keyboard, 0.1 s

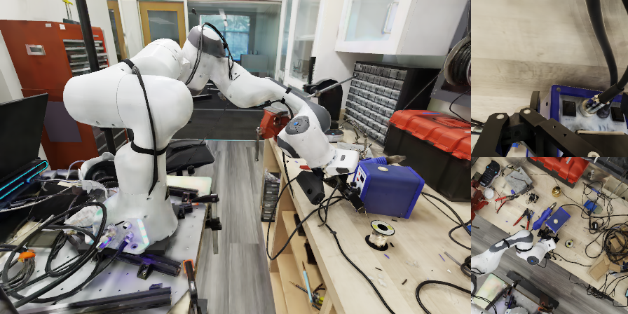R 393 444 595, 65 76 4, -8 2 100, 88. Camera 465, 1 44 90, 100 -3 0

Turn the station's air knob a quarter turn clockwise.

> a10 r12 w3 e1 x1
